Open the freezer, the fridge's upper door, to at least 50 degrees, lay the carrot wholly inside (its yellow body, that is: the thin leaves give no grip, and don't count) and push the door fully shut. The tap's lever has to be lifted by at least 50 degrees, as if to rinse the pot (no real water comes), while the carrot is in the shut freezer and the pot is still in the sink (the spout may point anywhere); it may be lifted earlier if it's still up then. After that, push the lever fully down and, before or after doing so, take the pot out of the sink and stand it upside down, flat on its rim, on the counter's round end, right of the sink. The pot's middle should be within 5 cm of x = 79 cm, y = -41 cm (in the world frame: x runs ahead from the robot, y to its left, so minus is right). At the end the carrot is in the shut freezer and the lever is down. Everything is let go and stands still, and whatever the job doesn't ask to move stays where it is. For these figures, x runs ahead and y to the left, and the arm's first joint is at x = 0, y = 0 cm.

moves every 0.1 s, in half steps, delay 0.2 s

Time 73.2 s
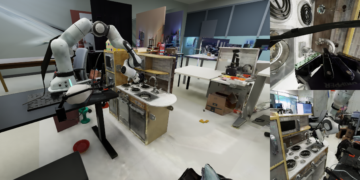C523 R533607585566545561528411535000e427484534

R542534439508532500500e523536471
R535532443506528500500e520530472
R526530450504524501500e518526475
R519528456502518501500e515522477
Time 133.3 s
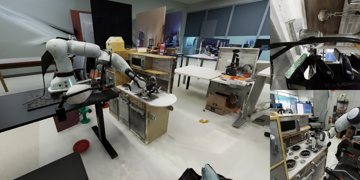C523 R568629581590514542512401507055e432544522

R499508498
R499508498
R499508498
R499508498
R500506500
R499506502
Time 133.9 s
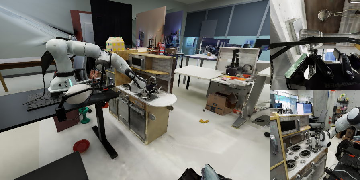C523 R568629580590514542512401507055e431544522

R499506502
R497506505
R497506505
R497504505
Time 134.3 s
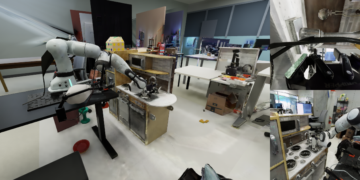C523 R568629580590513541511401507055e431545522

R500504506
R500504506
R500504506
R500504508
R500504506
R500506506
R500506506
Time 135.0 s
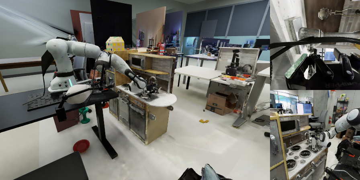C523 R569629580590512541510401507055e431546522

R499508504
R499508504
R497510505
R497510505
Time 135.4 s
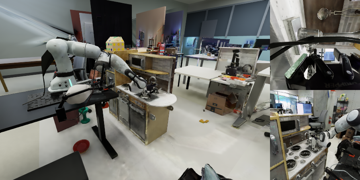C523 R569628580590511541510401506055e430547523

R497510505500500506500
R497510505
R495512505
R495512505
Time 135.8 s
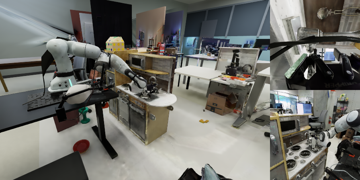C523 R569628580590513541511401507055e430547524

R494516502
R493518498
R492518494
R493520489
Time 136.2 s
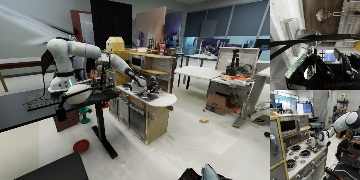C523 R570627582590513542511401507055e429548525

R497512490
R500504492
R505496495
R508488498e500502500
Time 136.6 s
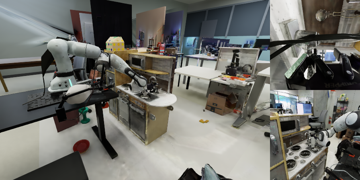C523 R570627582590513541511401506055e429548526

R515472500
R522458505
R519466501
R515472500e504492499
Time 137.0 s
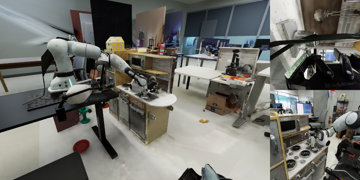C523 R571626582590514541513401506055e429548526

R502490501e503492497
hold
R502490501
R505488497
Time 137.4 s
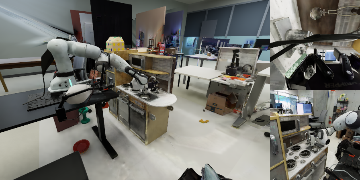C523 R572623582590514541513401506055e428548527

R506488500
R505486503
R505484505
R505482505
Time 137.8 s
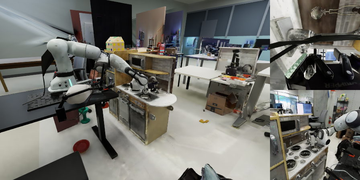C523 R572624582590515541513401506055e428549526

R511474503
R515470502e504490501
R515470502
R513472503
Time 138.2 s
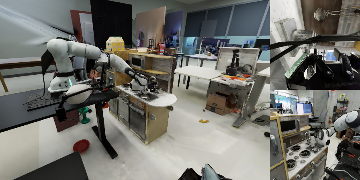C523 R571626582590516541514401507055e429548526

R508480508
R502490508
R498500507e501500502
R497504503
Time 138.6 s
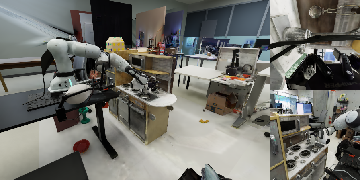C523 R573622582590514541512401508055e429547526

R498504499
R499504496
R499504496
R499502496
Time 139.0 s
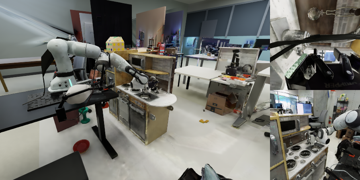C523 R573621583590514541512401507055e429547527

R501502496
Re499502498
hold
hold
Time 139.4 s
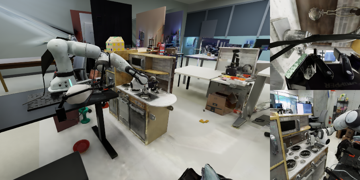C523 R573622582590514541512401507055e429547527

hold
R501496502
R501496502
hold
hold
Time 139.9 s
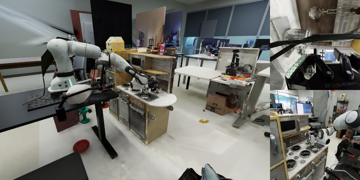C523 R573622582590514541512401506055e429547526

hold
R499502502
hold
hold
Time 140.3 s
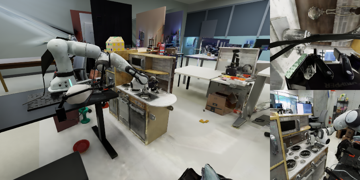C523 R573622582590514541512401506055e429547526

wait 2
R498496501500500500495
R496490501500500500495
R488488495485496498500
R482486486468490498500
R476486481456488497500
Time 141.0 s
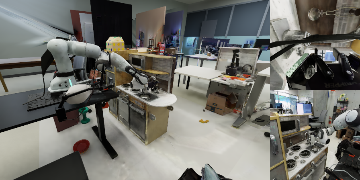C523 R572622583590514542512401507050e430545526

R470482481450484499500
R464486483448484497500e531402453
R459492484446482500500e524410458
R454500483446478500500
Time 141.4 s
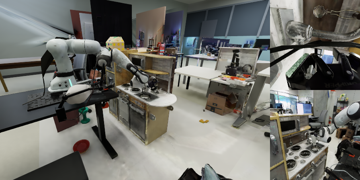C523 R571620580588519543508404526050e434535521

R452504484448476499500
R450508484450470499500
R450514482450466497500
R449518478450464497500
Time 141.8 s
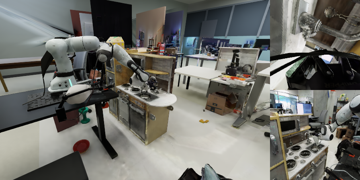C523 R567621576586528544504413549050e437525517

R451520478451464494500
R451520478451464494500
R451520480451464494500
R452520482449464495500
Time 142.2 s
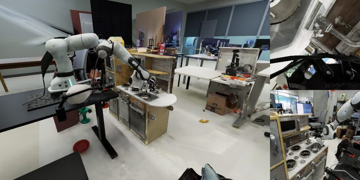C523 R561624571580536548493426567050e438519515

R452520484449464495500
R451520486449462495500
R451520488449462495500
R452522490449462495500
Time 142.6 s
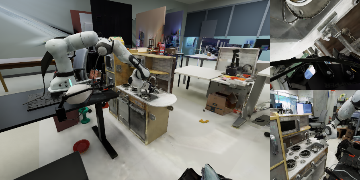C523 R556629564574545550481443580050e438515515

R452522490449462495500
R452522490449462495500
R452522490449462495500
R456520491453462494500e496480516
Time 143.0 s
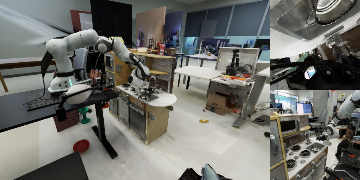C523 R551633559567555549467462587050e438512516

R460518496457466495500e497482513
R465514499464470495500
R473508507472476497500
R478506510476478496500
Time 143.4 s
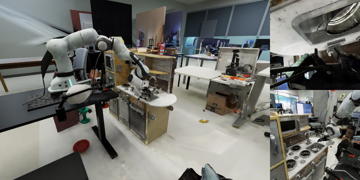C523 R546636555562563546455481587050e437510518

R478504512479480497500
R478506510477480498500
R478506510477480498500
R478506510477480498500
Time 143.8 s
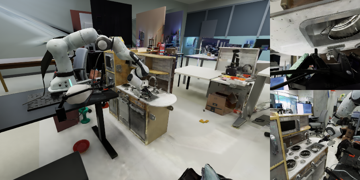C523 R544638552560567544449490585050e437509518

R481504513481480497500
R484502517485484498500
R489500520489486499500
R491498521491488498500
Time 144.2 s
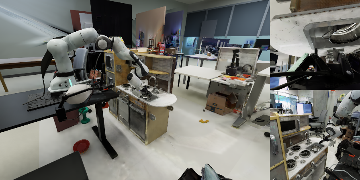C523 R542639551558570542445496583050e437508519

R492498523491490498500
R492498523492490500500
R492498523494492500500
R494498518498494501500
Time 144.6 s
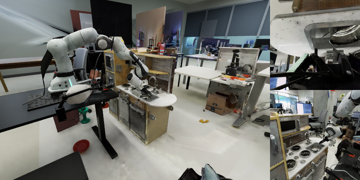C523 R541639551558570541443499582050e437508520

R497498511
hold
R501500496
R500500494
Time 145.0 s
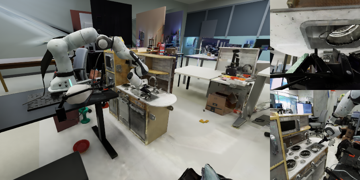C523 R540639554556571542440501580050e437508521

R501500496
hold
hold
hold
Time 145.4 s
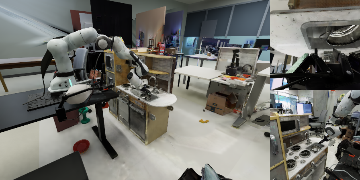C523 R540639553556571542440500580050e437508521

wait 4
R505524505
R509546510
R511546510
R516560514
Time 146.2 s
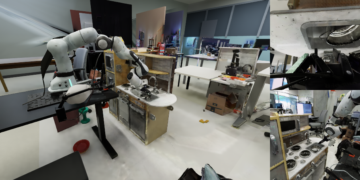C523 R540639553556571542440500580050e437508520

R523562515501500498500
R527562516
R526552514
R526546514
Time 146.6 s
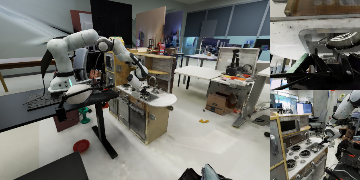C523 R539645554555572542439500579050e437513521

R526542512
R525538510
R523532508
R520532507
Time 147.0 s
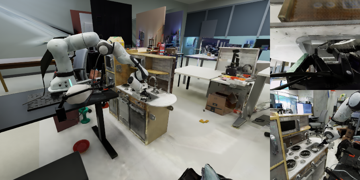C523 R540650555555572543439500579050e437518521

R520532507
R520534505
R520534505
R518530506
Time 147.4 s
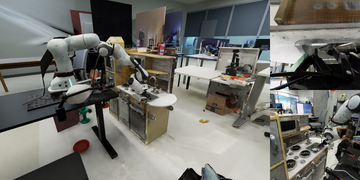C523 R541652556555571543439500579050e437522522

R518524504
R516520504
R515516502
R515516502
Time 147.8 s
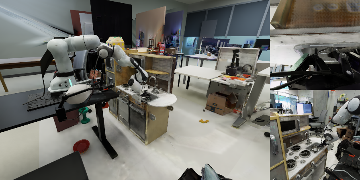C523 R541654556555571543439499579050e436525522

R513516503
R513514503
R514506505
R515498500
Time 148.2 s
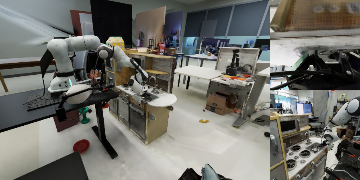C523 R542656556555571543439499579050e436526523

R512494497
R507494496
R502496493
R498498494
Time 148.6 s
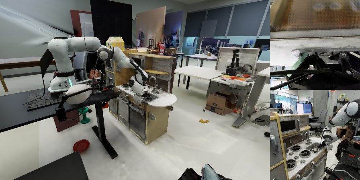C523 R543657557556571543439500579050e435529524

R498498494
R498498494
R498498494
R498498494
R498498494
R498498494
R498498494
R498498494
R498498494498500501460
R498498494498500501460
R499498496500500500460
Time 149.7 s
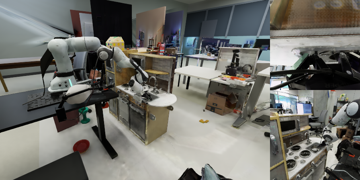C523 R543657557556571543439500580049e435529524

R498498509502498499464
R497498511502496499466
R495500512502496499466
R495500512502496499466
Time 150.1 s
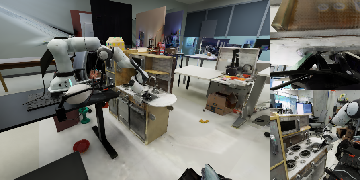C523 R544656555557571541440501580035e435529523

R495500512
R495500512
R496500509
R496500507
R495484505
R497468503
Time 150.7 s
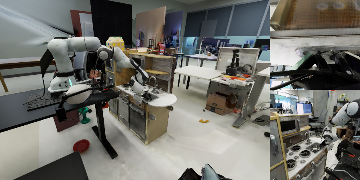C523 R544656556557571542440501580034e435529524

R496432501
R498398501
R500374492502504501490
R499362482502506501490
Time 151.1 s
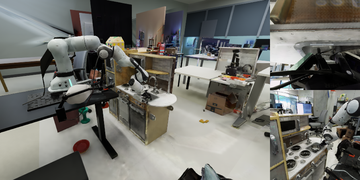C523 R543653557556571543438501579034e436524523

R496390462508518500490
R492424446513524501490
R491456442515528500490
R493476448515526500490
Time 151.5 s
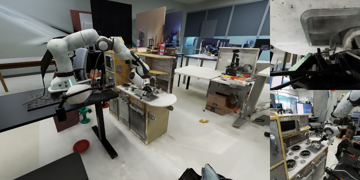C523 R545636555558569543441500581034e437510521

R499482459515522500490
R504482470512518499490
R508480477510516497490e497482503
R509480481510516497490e496482507
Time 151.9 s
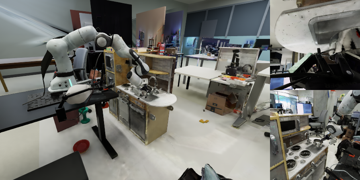C523 R544634547562568540450495586034e437504517

R511480480510514497490
R511482479508514498490
R511482480508514498490
R510484485506512498490
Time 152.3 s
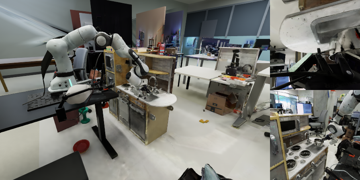C523 R544633544564566539454492589034e437502516

R511484489505510497490
R513484493503508497490
R513486493503506497490
R511486495501506498490
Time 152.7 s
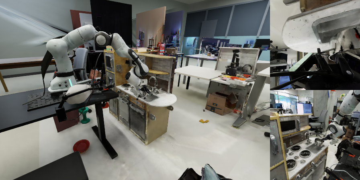C523 R544632543565566538457490590034e437502516

R511486495501506498490e498494515
R509488496
R506492500
R503498503
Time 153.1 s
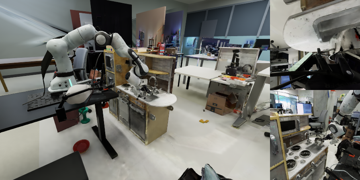C523 R545631542566565537459490591034e437501516

hold
hold
hold
hold
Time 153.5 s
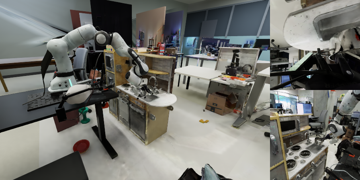C523 R545630542567565537459491591034e436501518

hold
hold
hold
Re501502498
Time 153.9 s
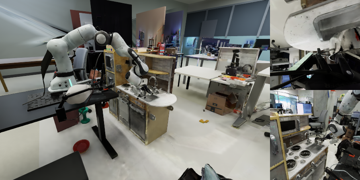C523 R545630542567565537460490591034e436501518

R501502502504502501490e501504498
R503504503509504502490e501504498
R505504505513508503490e502508499
R507506504518512506490e502510499
R509508504520518507490e502514499
